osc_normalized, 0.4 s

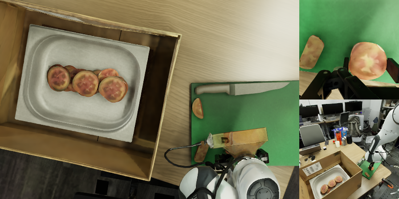R 402 -135 49, 2 3 -100, 30 -95 -2, 61. Camera 670 83 1256, -13 4 -99, 15 -99 -6

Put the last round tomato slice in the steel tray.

[0.000, -0.003, 0.001, 0.000, 0.000, 0.000, -0.47]
